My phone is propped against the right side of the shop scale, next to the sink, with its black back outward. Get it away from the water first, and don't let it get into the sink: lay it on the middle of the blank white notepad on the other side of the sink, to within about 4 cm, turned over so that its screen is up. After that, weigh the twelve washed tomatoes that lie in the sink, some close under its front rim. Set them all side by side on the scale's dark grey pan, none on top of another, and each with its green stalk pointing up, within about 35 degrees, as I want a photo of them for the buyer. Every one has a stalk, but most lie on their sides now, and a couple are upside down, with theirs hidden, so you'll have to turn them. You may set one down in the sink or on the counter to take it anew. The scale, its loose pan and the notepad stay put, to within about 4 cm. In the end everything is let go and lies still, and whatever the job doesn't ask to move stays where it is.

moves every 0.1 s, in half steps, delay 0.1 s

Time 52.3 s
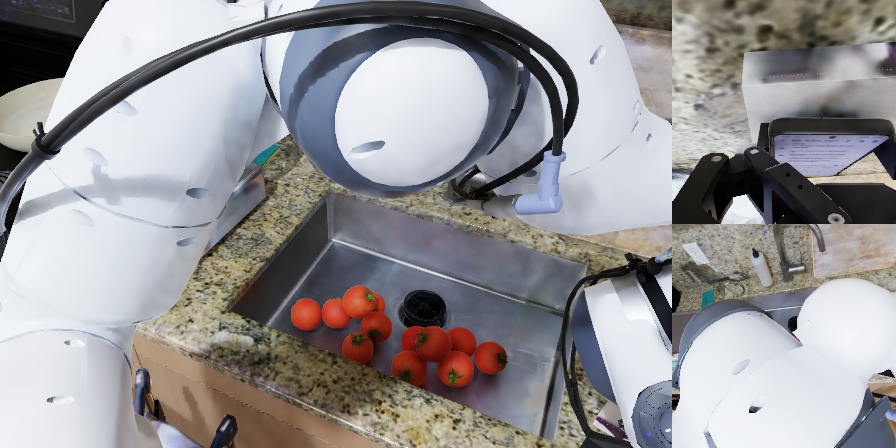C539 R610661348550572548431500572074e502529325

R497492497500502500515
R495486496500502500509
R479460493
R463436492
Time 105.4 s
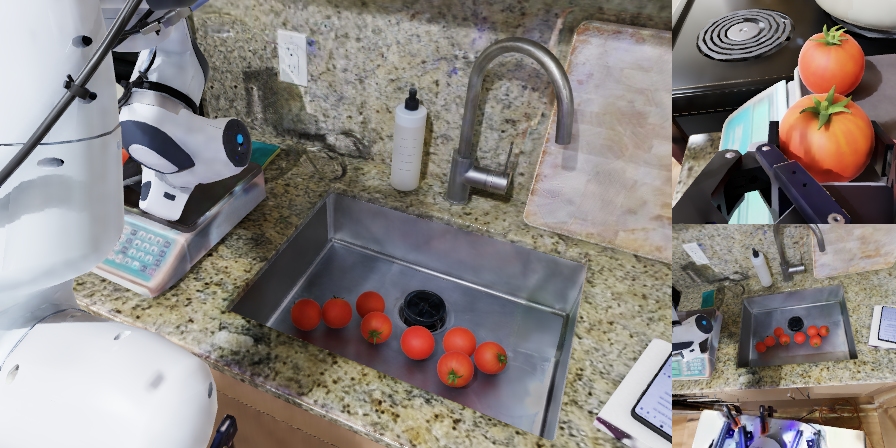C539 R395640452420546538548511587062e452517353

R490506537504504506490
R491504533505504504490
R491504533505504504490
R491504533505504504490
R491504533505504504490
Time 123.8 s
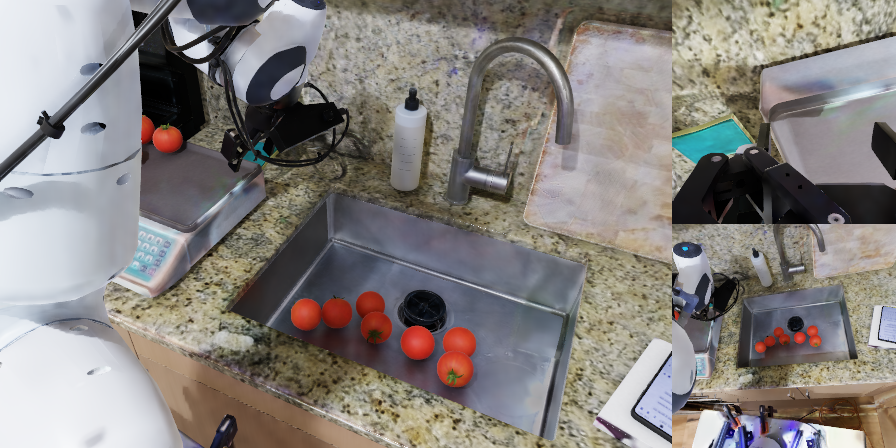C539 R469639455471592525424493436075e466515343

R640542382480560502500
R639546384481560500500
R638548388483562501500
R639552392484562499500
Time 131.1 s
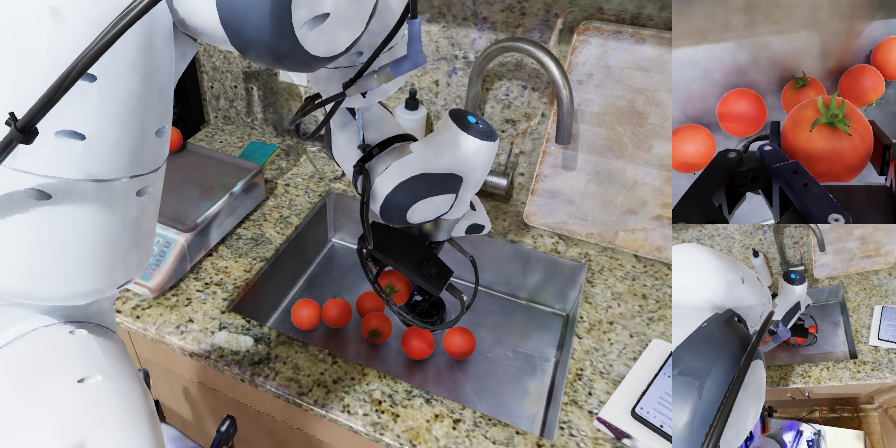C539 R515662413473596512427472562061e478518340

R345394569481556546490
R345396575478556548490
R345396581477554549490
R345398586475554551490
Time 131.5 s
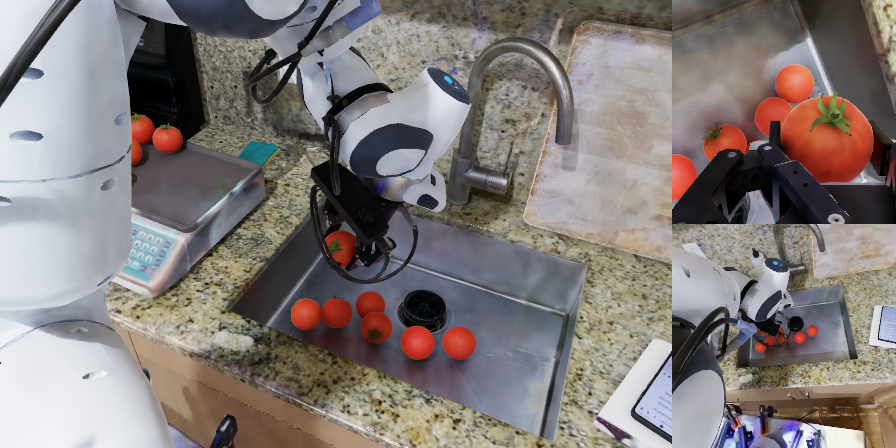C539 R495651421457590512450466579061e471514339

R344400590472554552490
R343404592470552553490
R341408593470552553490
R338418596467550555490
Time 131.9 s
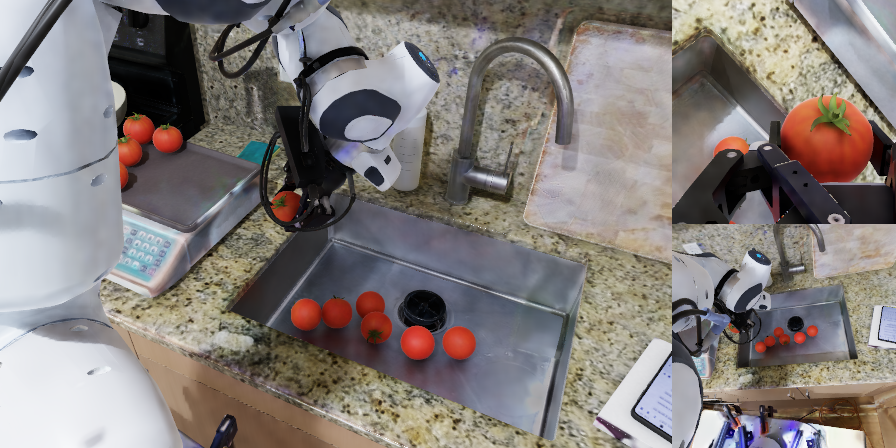C539 R472639433440579514480468593061e467513340

R335426597465548556490
R332440600463542555490
R333452605463540555490
R331468611467532550490
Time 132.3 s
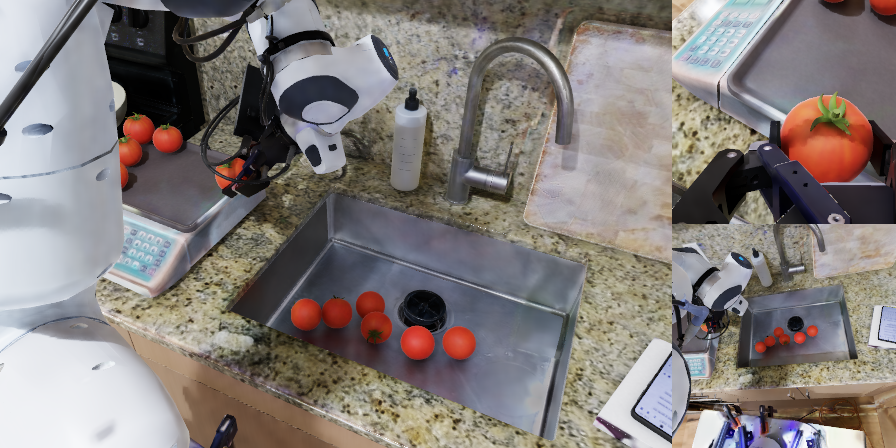C539 R448631445426565517507482598061e465514343

R330478613470528547490
R333498616475522536490
R339516618480518527490
R372542601487512519490
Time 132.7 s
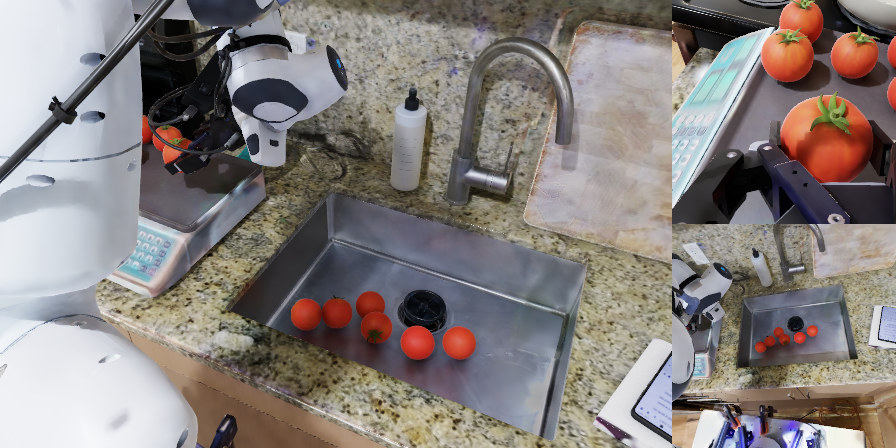C539 R423630457418554518519495598061e465519352

R403560584491508514490
R446558562494508511490
R476550547494508511490
R491530539497508509490
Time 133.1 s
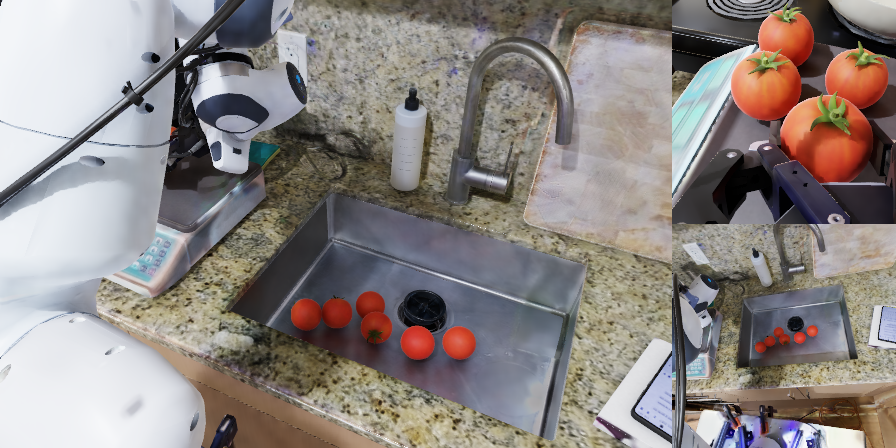C539 R411639464417553518520499598061e465525360

R495512534499506508490
R494502530500504506490
R494502525500504506490
R494502523500504506490
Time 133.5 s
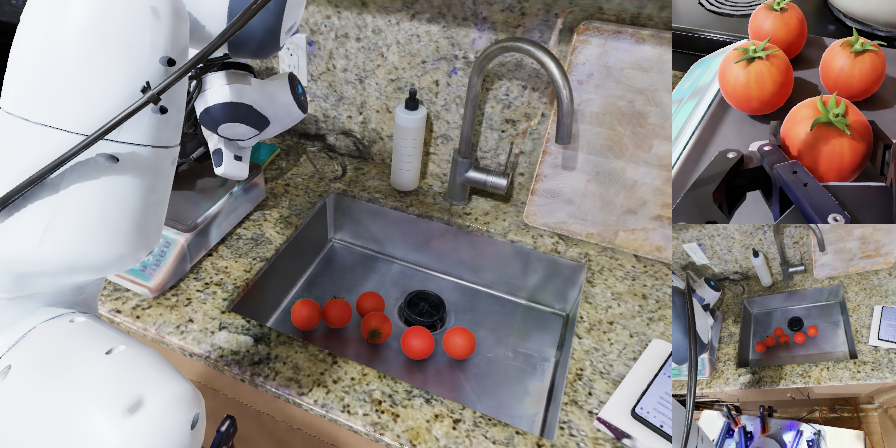C539 R411641465417552518521500598061e467528363

R492502523500504506490
R493502521500504506490
R494502519
R494502513
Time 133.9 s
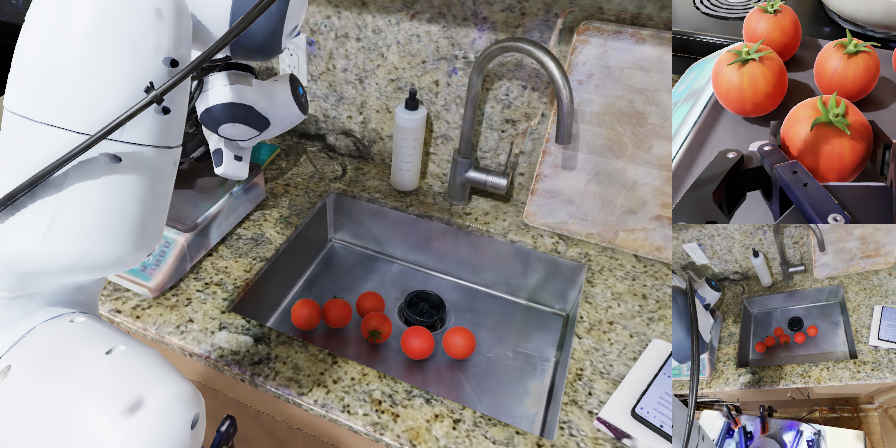C539 R411640467416551520523500597061e467528363

R496504507
R497504501
R499504497
R499504496
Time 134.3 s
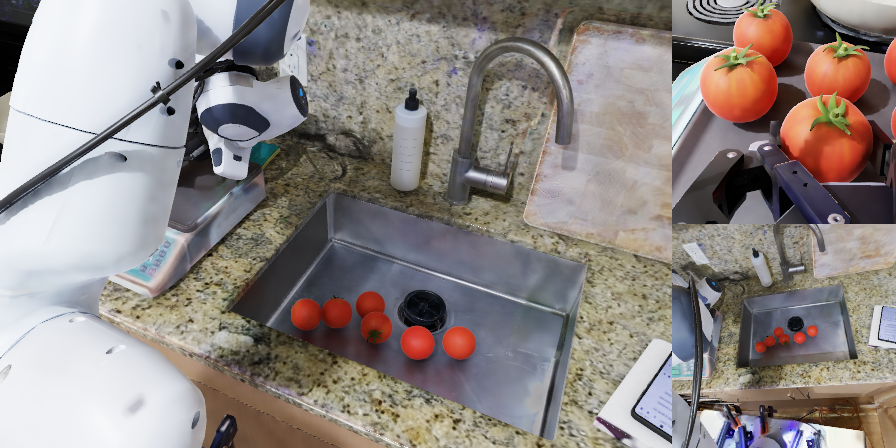C539 R411641468416550520523500597061e467529364

R499502496
R499502496
R499502496
R499502496
R499502496
R499502496
R499502496
R499502496498498499516
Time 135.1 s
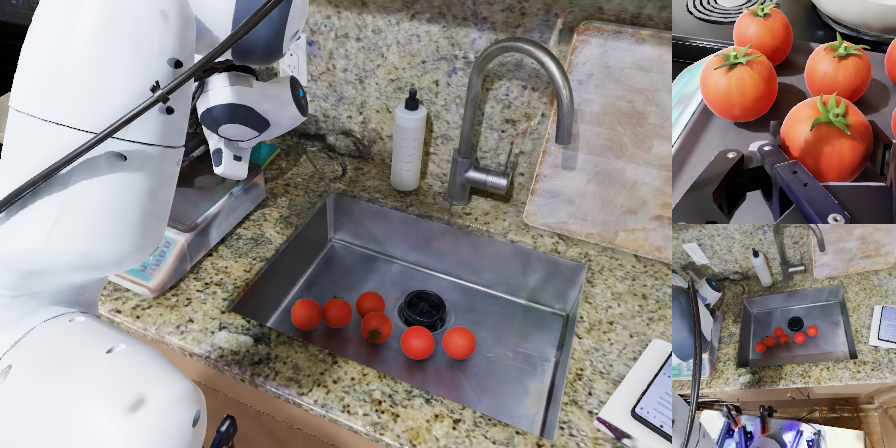C539 R411641468416550520523500597061e467530364

R499500496498498499516
R502494494498498499516
R506486496500500500510
R528452492
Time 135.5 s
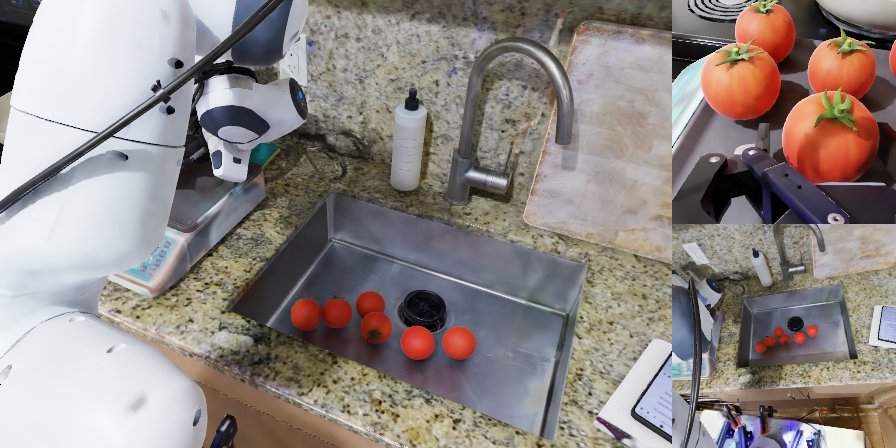C539 R410642468415550519523501597077e467529364

R546420488503500499500
R593400467513494487500
R631388446521488475500
R659414420536476455500
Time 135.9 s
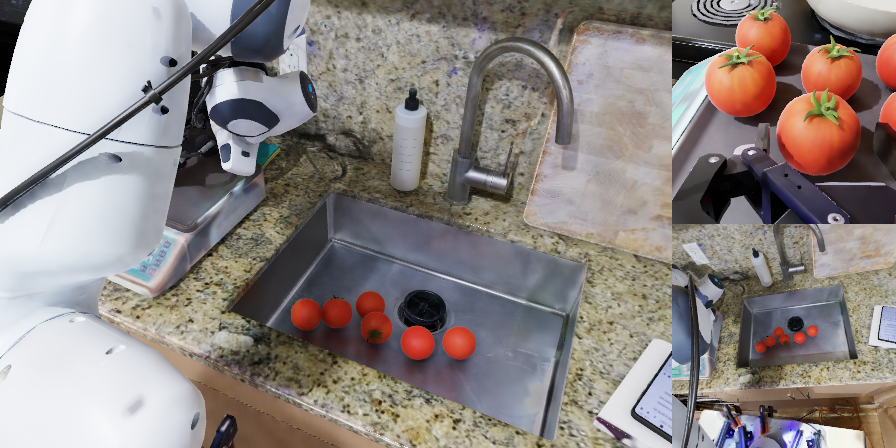C539 R419635468416550520521496598077e467526360

R666446399547468442500
R656484389552458433500
R644510388554450427500
R641532393552446425500
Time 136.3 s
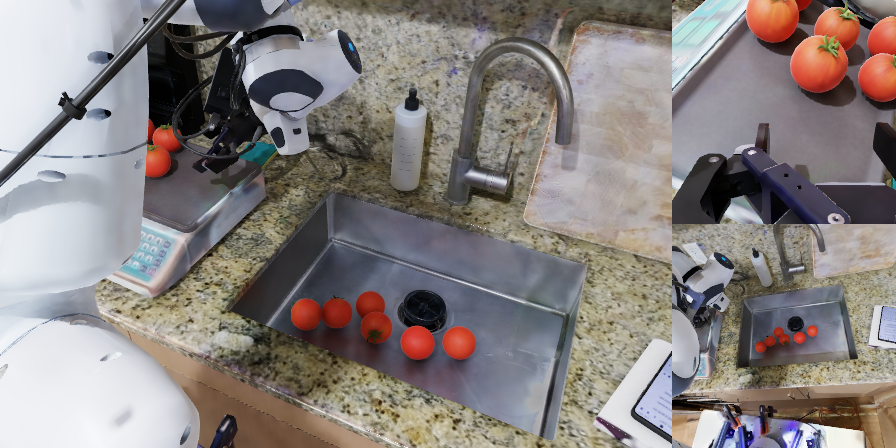C539 R446632455431569521493465593077e465517348

R641544399551442422500
R640554401549438421500
R641558403545436422500
R641562405540432423500
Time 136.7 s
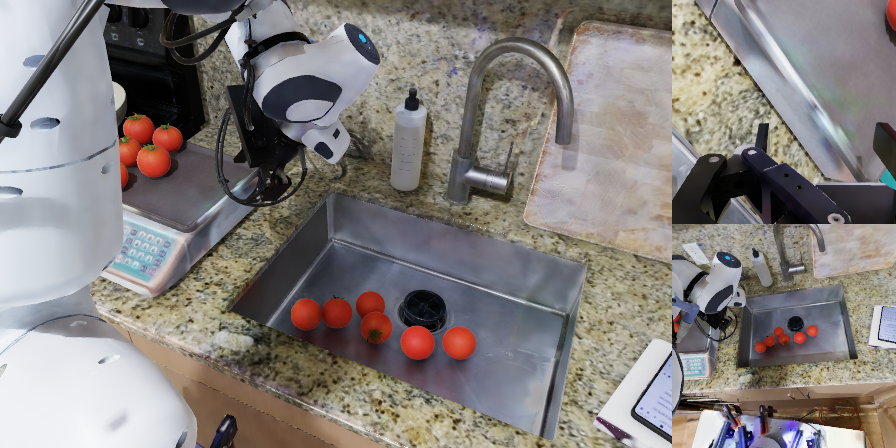C539 R464641445450584522456453577077e463514343

R640564407536430423500
R639568409529426423500
R639570411525424424500
R635574416521422425500
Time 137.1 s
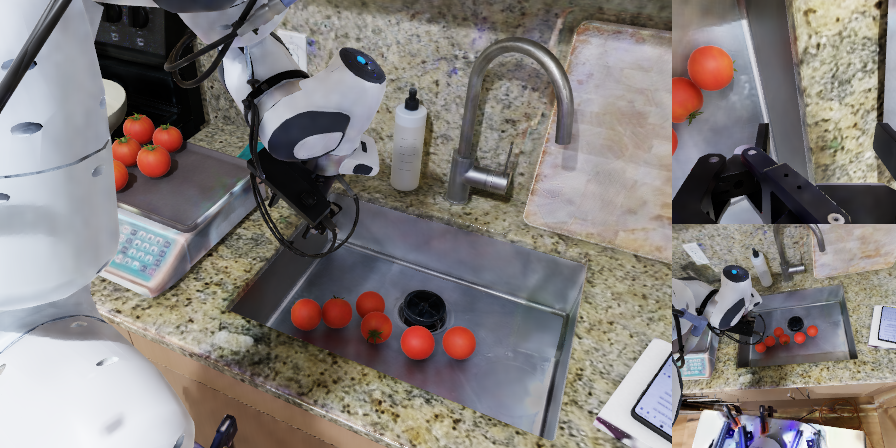C539 R484654433474594523418466547077e464513341

R633580422516420425500
R632592426512424430500
R633602428507428435500
R619604440504442449500
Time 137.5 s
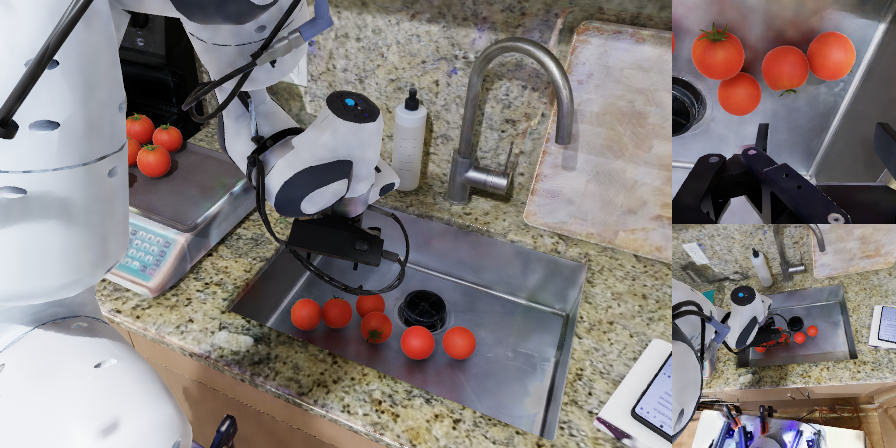C539 R503668421499597523401496510077e470517345

R606604453502454461500
R573582478504472476500
R549560499505484485500
R530528518507490492500
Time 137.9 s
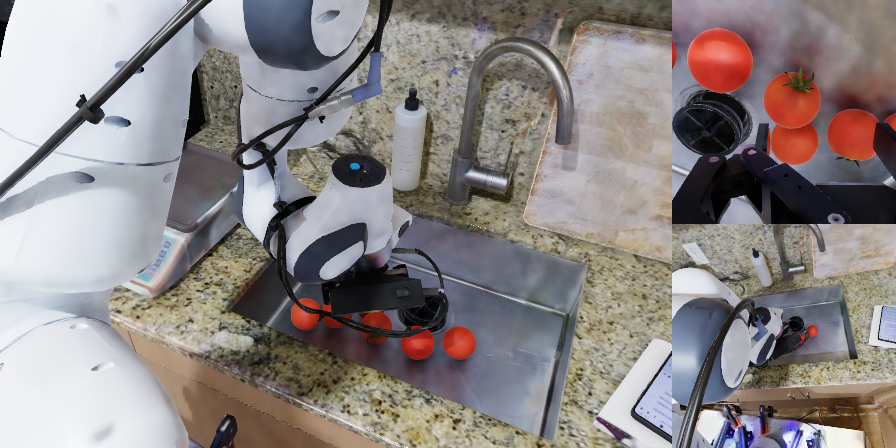C539 R514685411508597522401511491077e481526352

R520502528509494492500
R518486527508496494500
R517478525508498494500
R514476521508498494500
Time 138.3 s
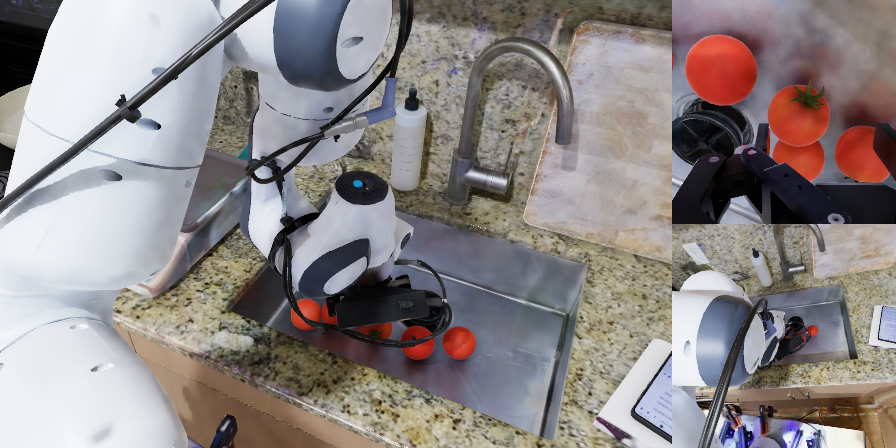C539 R515687412509597522401512490077e484529354

R513478519508498494500
R510480514506500496500
R506486508
R503488505
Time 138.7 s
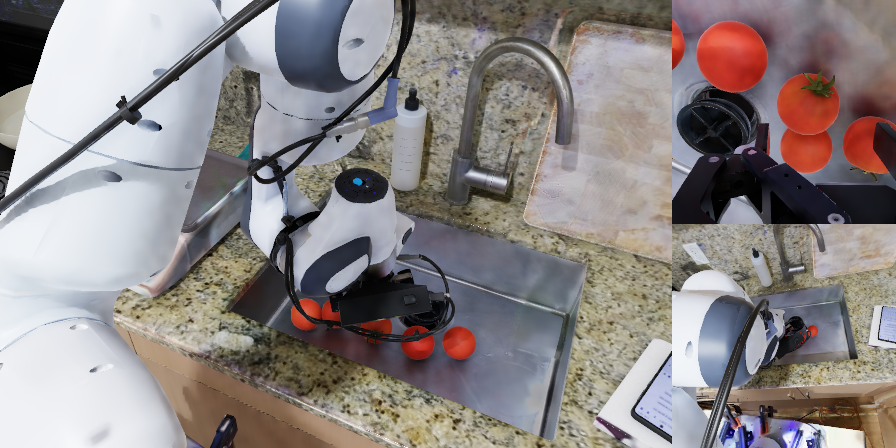C539 R517686414511596525402514490077e484529354

R499490502
R498492499
R497494497
R495498496
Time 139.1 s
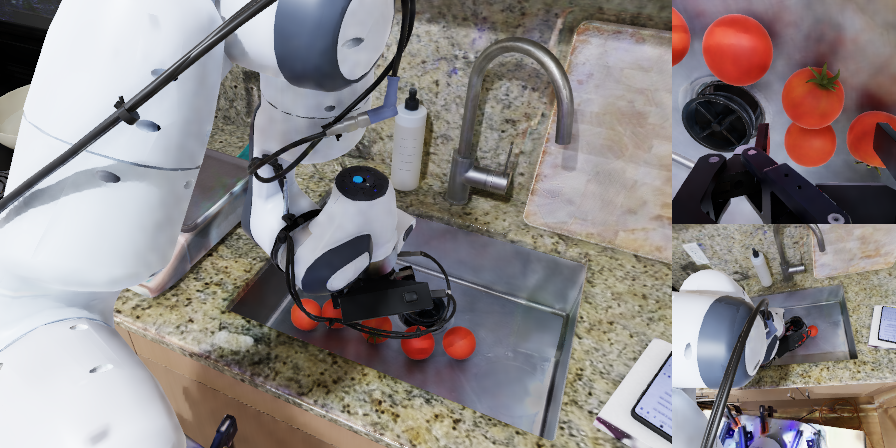C539 R517684415512596526402515490077e484529353

R496500494
R494500494
R494500494
R496500494
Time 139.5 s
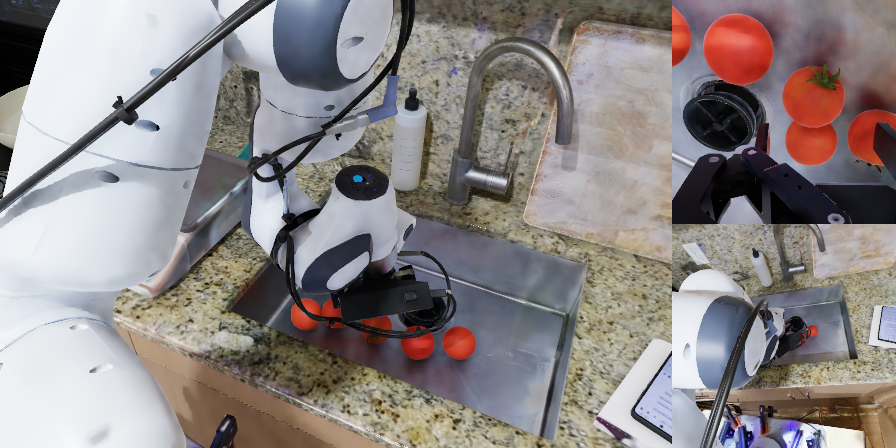C539 R517685415511596525401514490077e484528353

R497500497
hold
hold
hold
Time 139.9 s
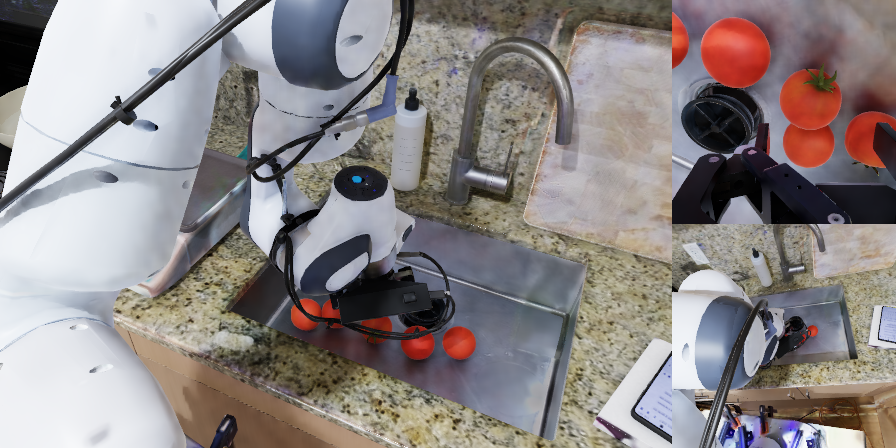C539 R517684415511596525401514490077e483528353

hold
R503514505495498503500
R504528508491500503500
R511562512480500504500
R517592520471500505500
R518602527476500503500
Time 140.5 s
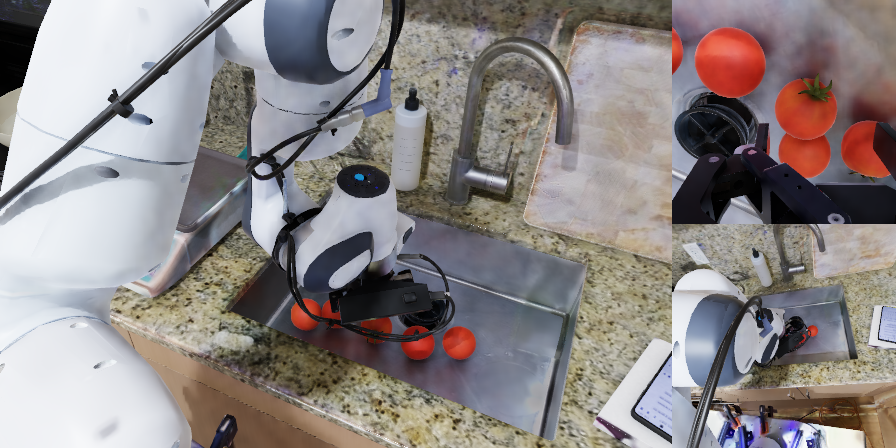C539 R516689414508598516401510489077e481531358

R520606530485500501500
R520590521492500499500
R523572512
R524548510
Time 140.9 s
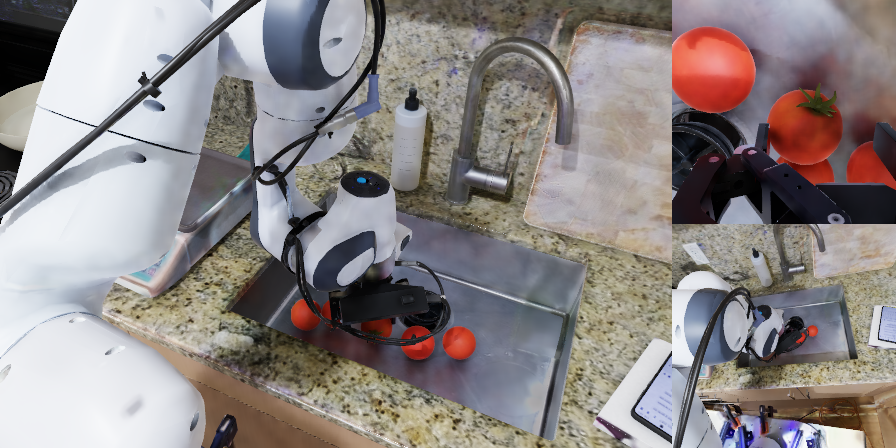C539 R517699415507599511401509488077e480537365

R522532511
R515522511
R513520511
R511520510
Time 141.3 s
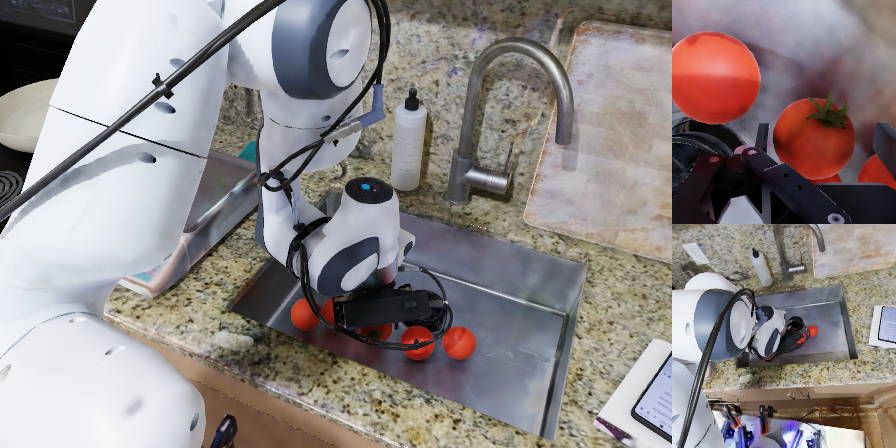C539 R518700416508599511401509489077e481539366

R512520508
R510520508
R507516504
R503512503
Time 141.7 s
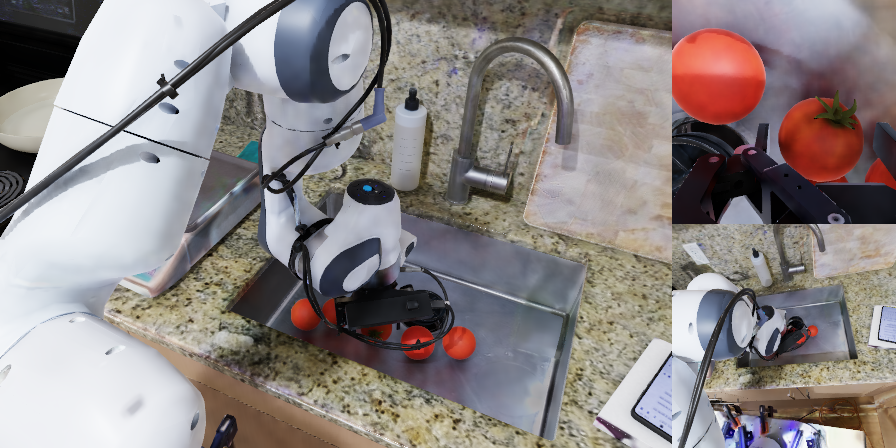C539 R519702416508599511401509489077e481541367

R501504503
hold
R500494500
R501494498
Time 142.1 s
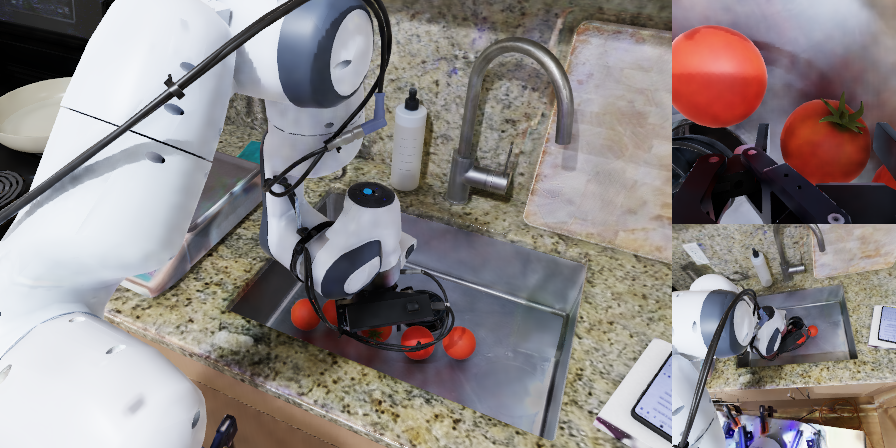C539 R519703417508599511401509488077e481542368

R499494497
R499494497
R499494497
R499494497
R499494497
R499494497
R498494499500500500460
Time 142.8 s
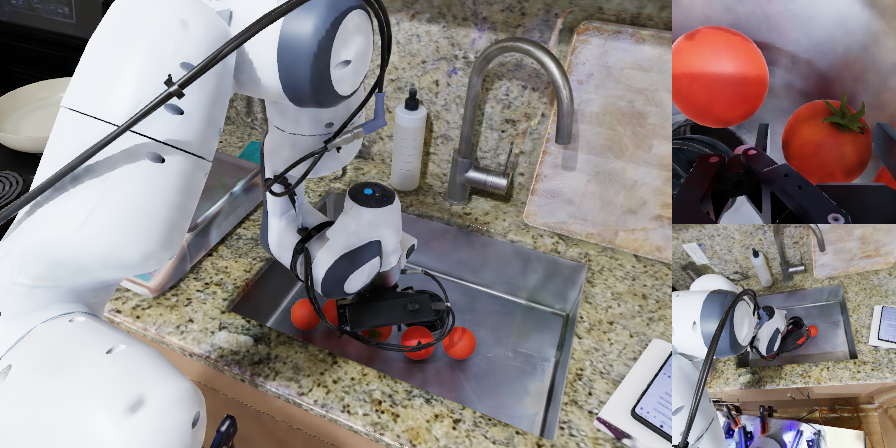C539 R519703417508599511401510488076e481542368

R498496499500500500460
R497496497500500500460
R497498497500500500460
R497498497500500500460
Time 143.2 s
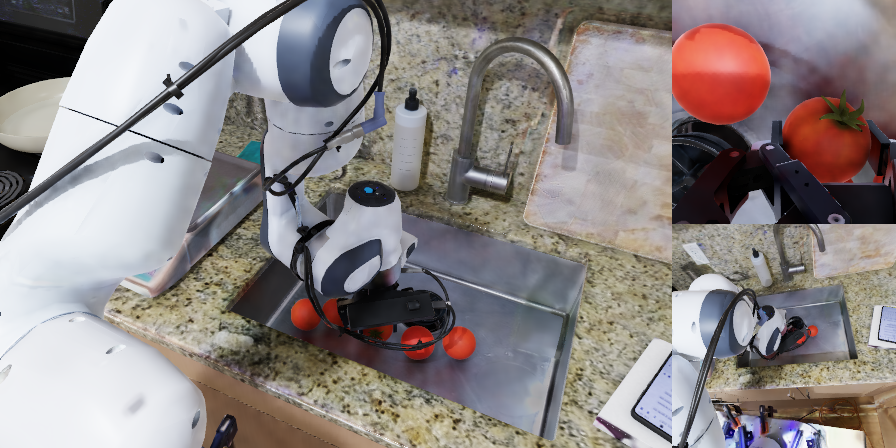C539 R519702417508599511401510488058e481542368

R497498497500500500460
R497500497500500500460
hold
hold
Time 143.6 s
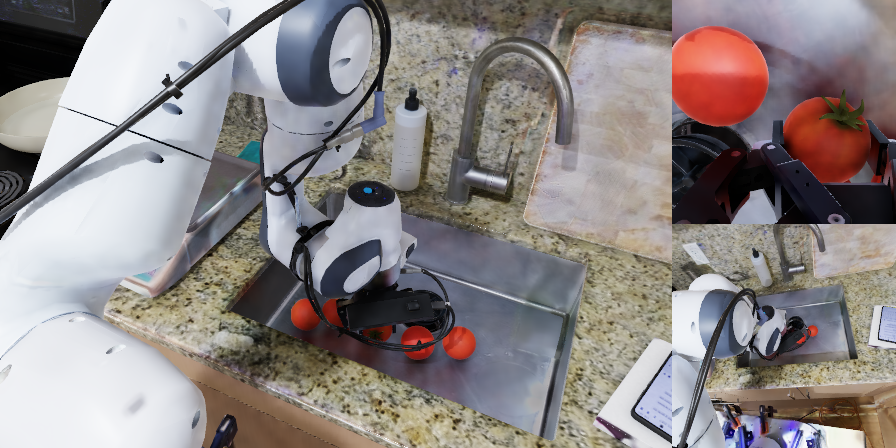C539 R519702417508599511401510488057e481541368

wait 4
R499492502
R500484500
R494448500
R491414497
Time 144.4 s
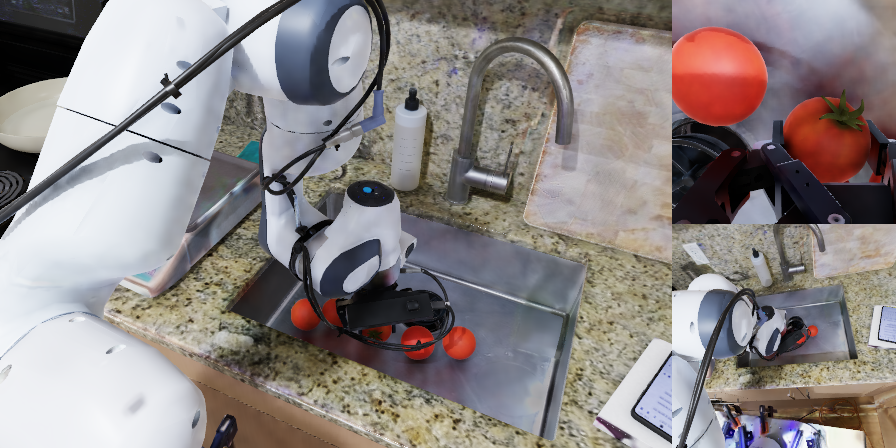C539 R519701417509599511401510488057e480539367

R477366501503508505490
R463332503503516511490
R433322518504536527490
R411324534508552540490
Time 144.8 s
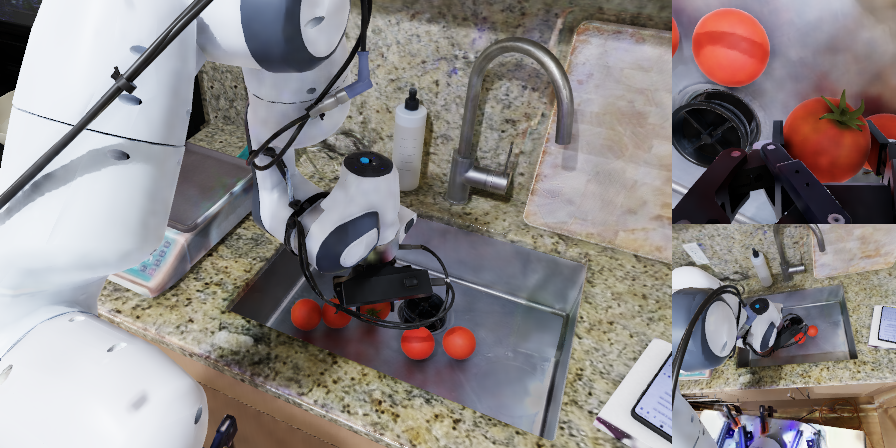C539 R514680420504599514400505497057e472526357

R391346550508568553490
R381368562505576561490
R381386568500580565490
R386396576497580566490
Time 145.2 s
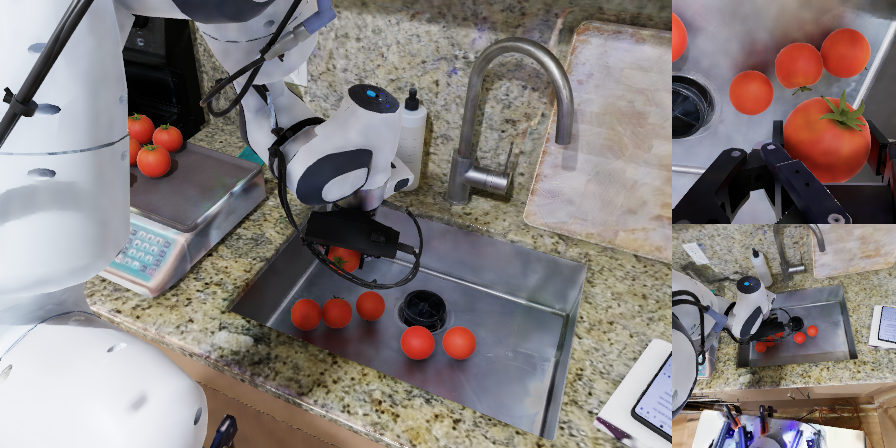C539 R498661428485597519406480528057e465516347

R391400588492580569490
R391400595489578572490
R390400598482574574490
R390400603479572575490
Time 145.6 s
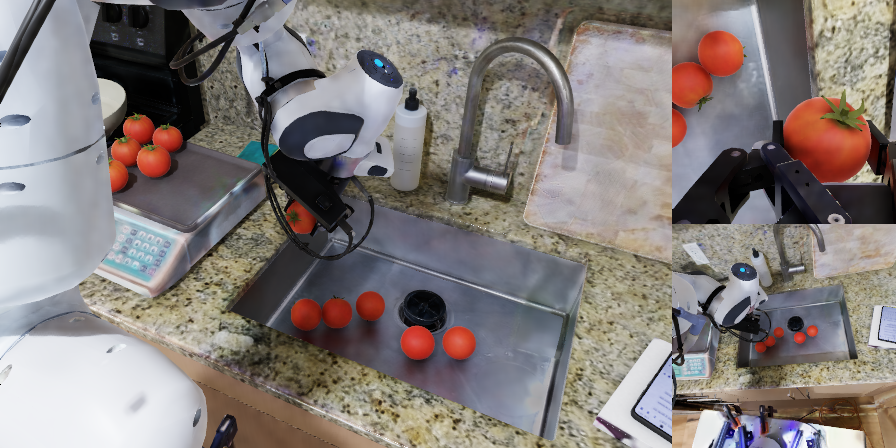C539 R480647439462588527436454561057e462513342

R388406604473568575490
R385410605470566579490
R382422609465560581490
R381432612462558584490
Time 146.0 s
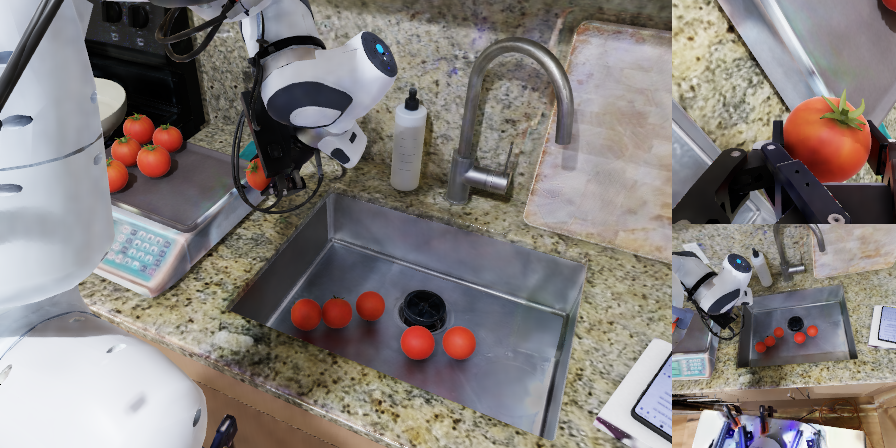C539 R461633452442574534480446582057e461514343

R378454620457552585490
R375470625455546584490
R371502630456536576490
R368528633460528569490
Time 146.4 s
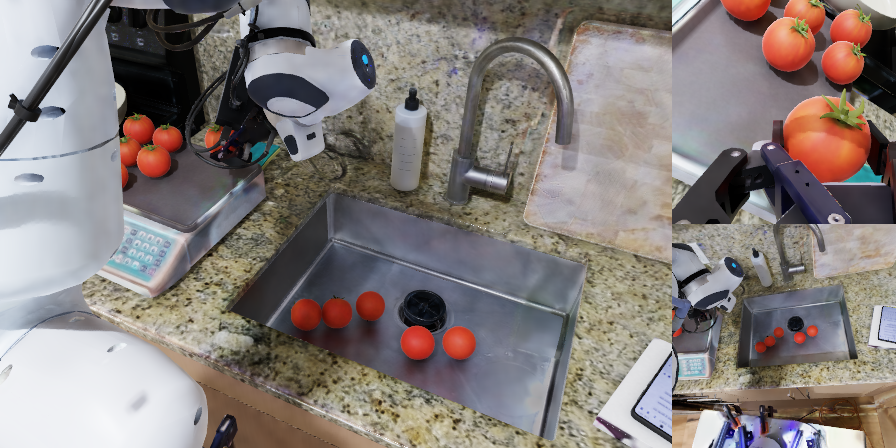C539 R441626466426554539520462591057e462518350

R398560612470518551490
R430584591480512535490
R472582565487508521490
R500570551491506514490
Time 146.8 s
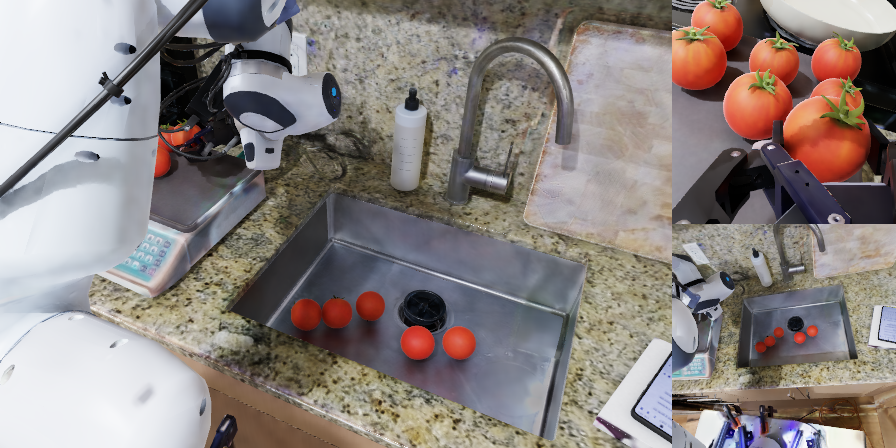C539 R426637476418544538531479593057e465527362

R512542542497506509490
R513522538498504506490
R512510533
R511504529
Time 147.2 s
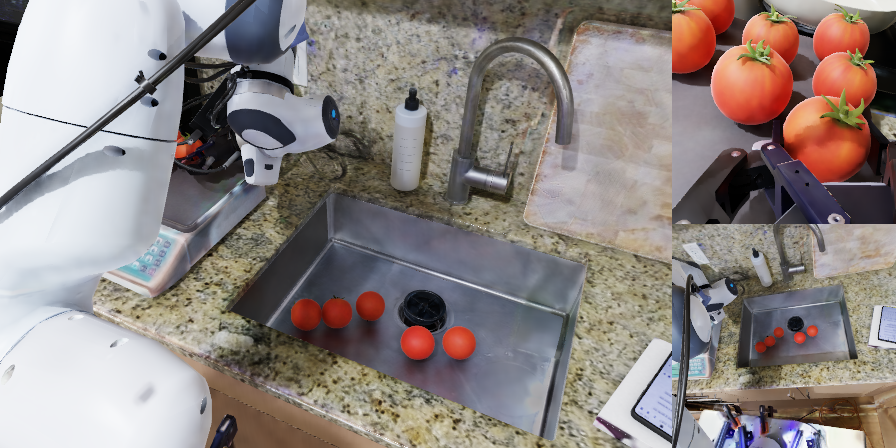C539 R426640478418543538533480592057e466531366

R510504527
R509506524
R508506521
R508508520
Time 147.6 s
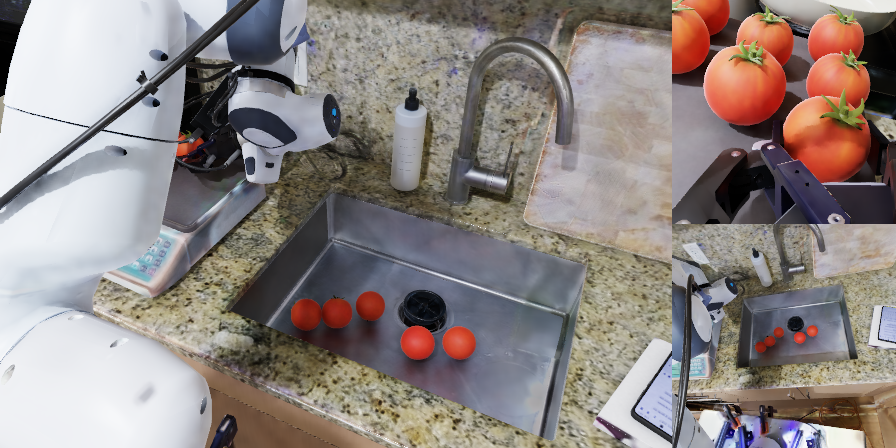C539 R426640480418543539533479592057e467532367

R506506515
R504504508
hold
hold
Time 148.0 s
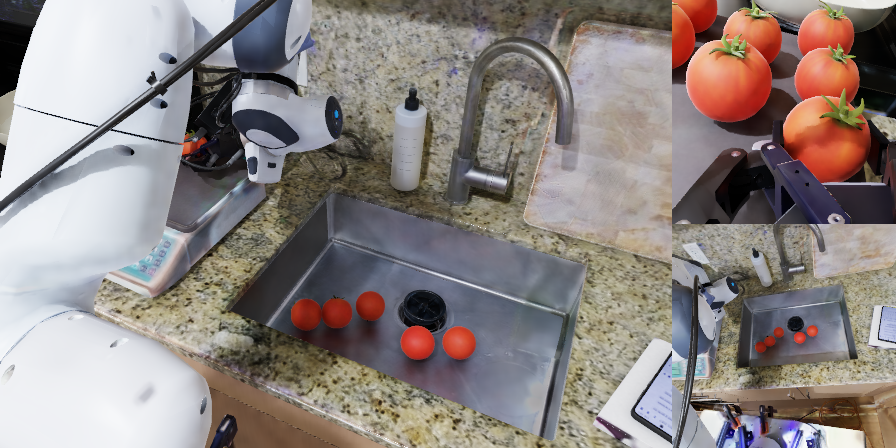C539 R427641482418542539534481592057e467533368

R500500494
R500500494
R500500494
R498500493
R498500493
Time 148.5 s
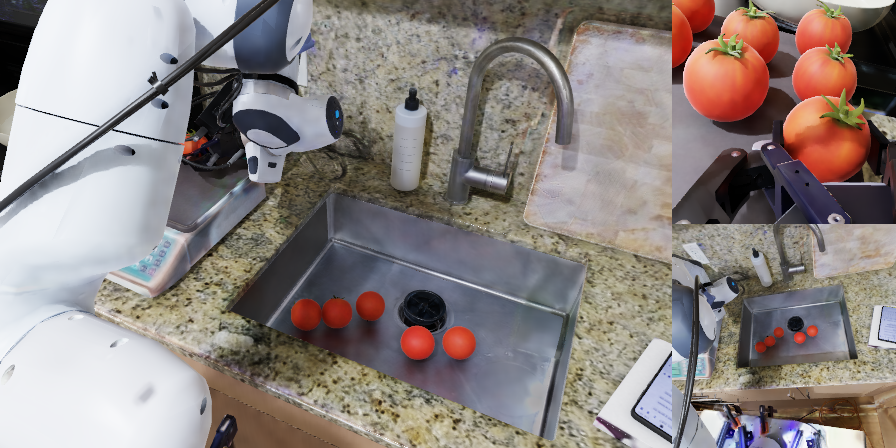C539 R427641482418542539534481592057e468533368

R497500495
R497500495
R499500496
R499498496500500500520
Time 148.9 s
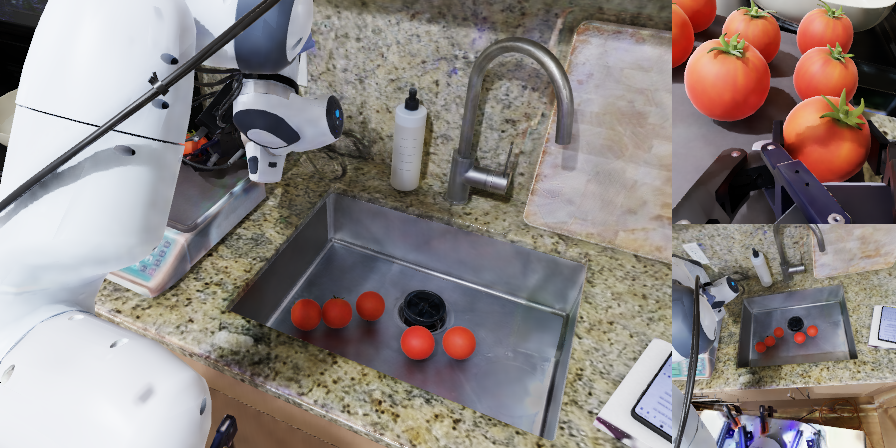C539 R427641482418542539534481592057e468533368

R499498496500500500520
R502494494500500500520
R503488491500500500513
R519462481
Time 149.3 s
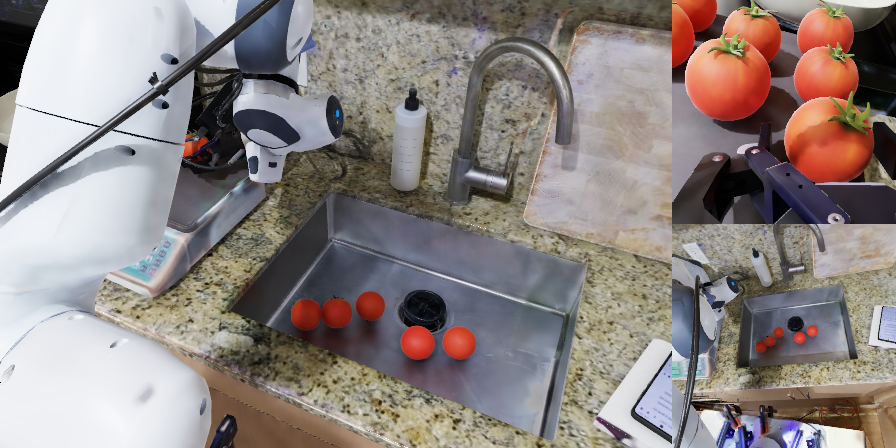C539 R428641482418542539534481592077e468533367

R531438470
R572418448500492487500
R606410428498486474500
R633432411497476459494
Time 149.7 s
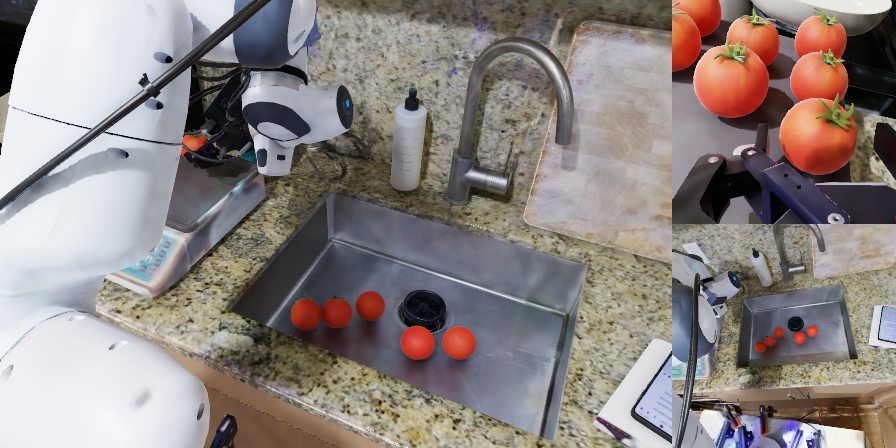C539 R438633477419548534527479594077e469528362

R643458404496468448494
R640490401493460445495
R633512403491456444500
R627526407490452448500
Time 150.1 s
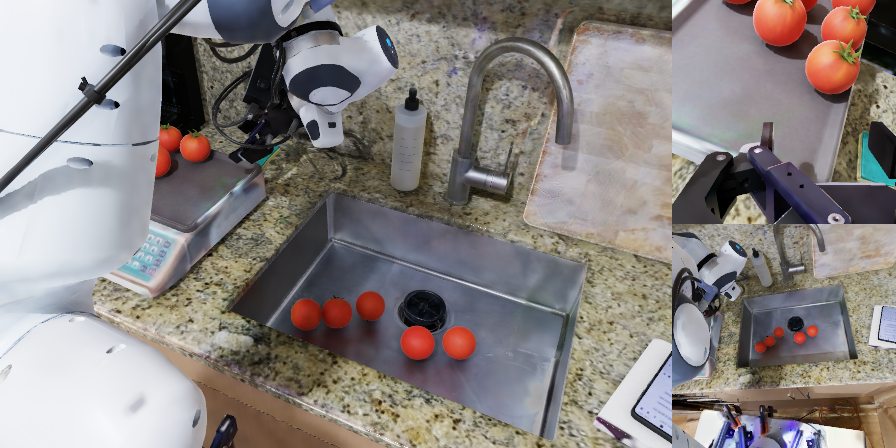C539 R461632462432571516501479598071e469523355

R627534414488448452500
R626542419487444456500
R624548423486440460500
R616568429482436465500
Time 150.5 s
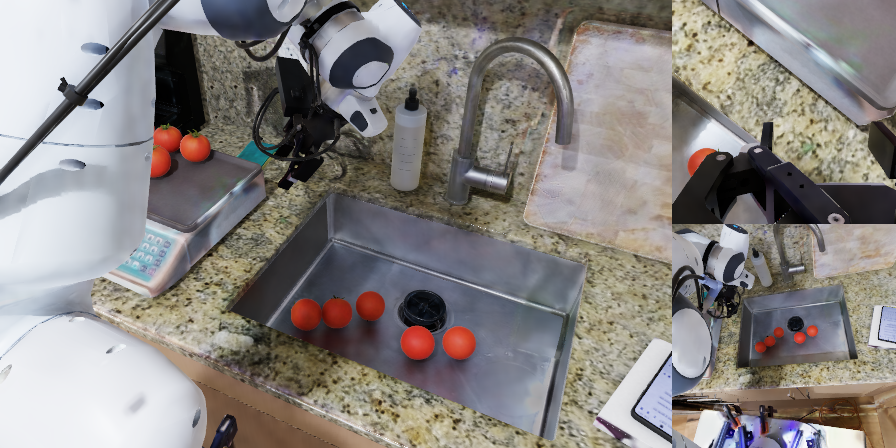C539 R482639447451587493471491595071e470523356

R608586434479434468500
R587612447473432472500
R571630456470432475500
R549652468469434479500
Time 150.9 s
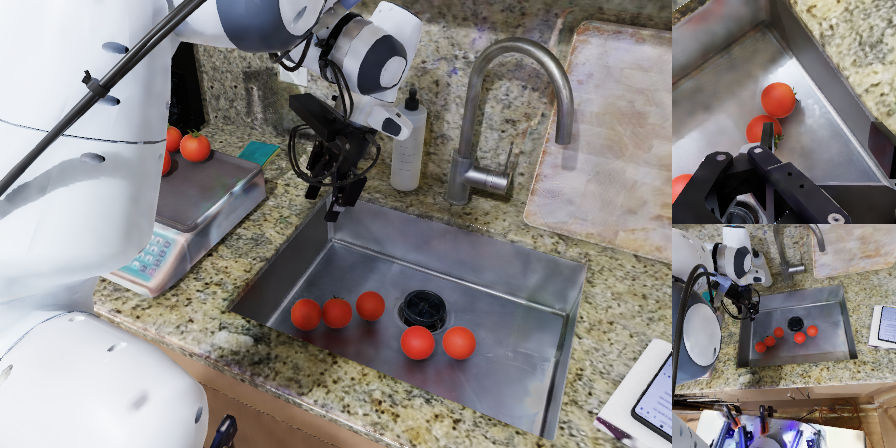C539 R495652436469591471447509584071e472529361

R533666475470438484500
R522662484476452490500
R516652490483464494500
R516616503492478499500
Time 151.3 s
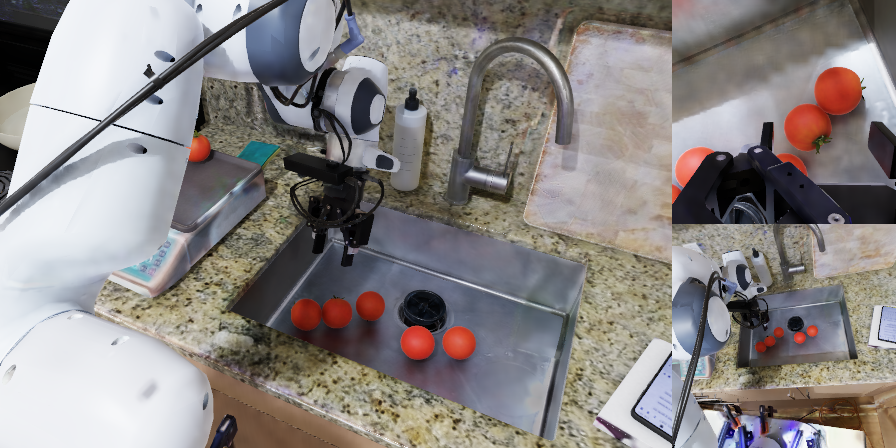C539 R498675429485586451429525566071e473541372

R516582509497486501500
R515542518502490501500
R512516521504492501500
R508504521506492500500
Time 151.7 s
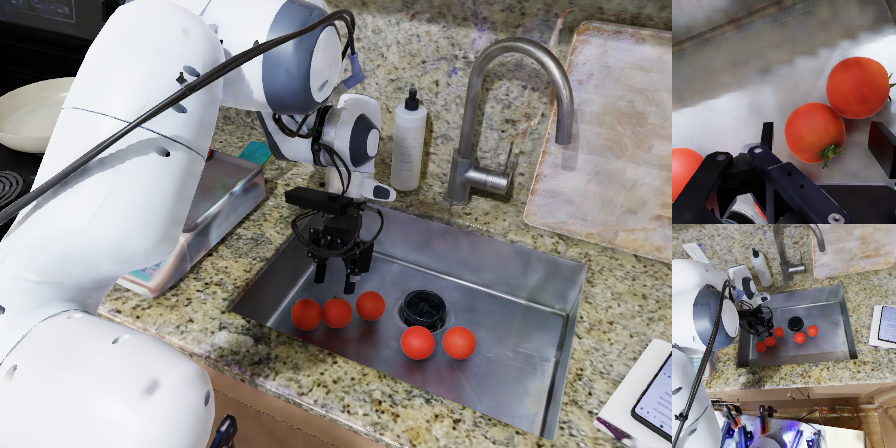C539 R499685427487585448428527563071e474549377

R506500521506492502500
R503502518504492501500
R503502516504492501500
R502502513504494501500
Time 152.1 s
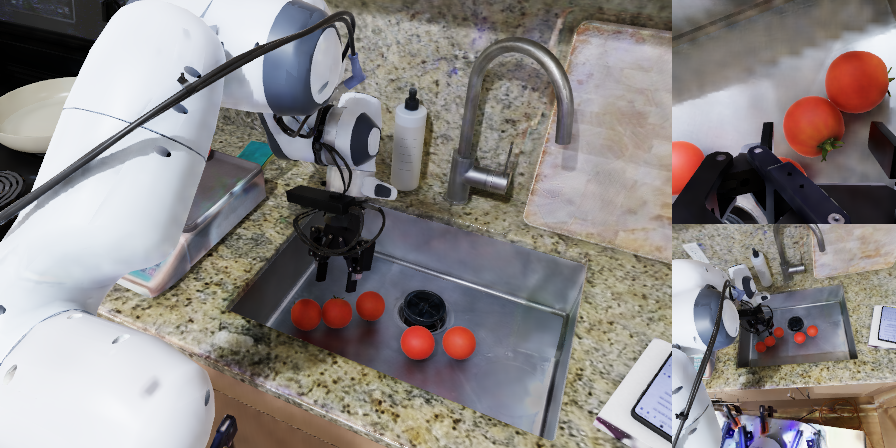C539 R500685429488585449426527562071e474549377

R501504509
R498506506
R497504501
R497504501
